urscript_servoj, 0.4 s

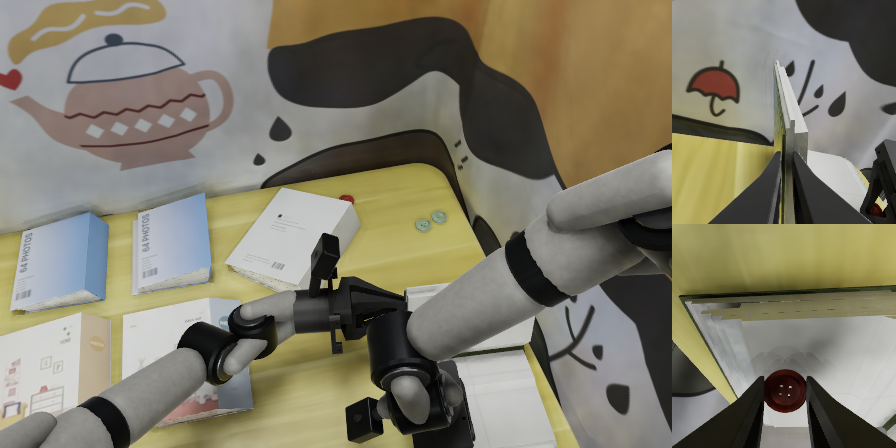R joints -91 18 -117 -106 83 60 5, 250 -131 51, -6 -34 -94, 99 -15 -1, 26. L joints -39 31 -68 -82 60 -14 -58, 395 -97 132, -16 -99 4, -94 16 30, 7. Camera 31 66 791, 61 -13 -78, -21 -98 0
servoj([-1.5910, 0.3146, -2.0374, -1.8461, 1.4416, 1.0500, 0.0791]) # right
rq_move(182) # right
servoj([-0.6809, 0.5333, -1.1938, -1.4292, 1.0540, -0.2508, -1.0118]) # left
rq_move(235) # left

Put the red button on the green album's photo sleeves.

servoj([-1.5535, 0.3040, -2.0396, -1.8190, 1.4512, 1.0406, 0.1254]) # right
rq_move(191) # right
rq_move(249) # left
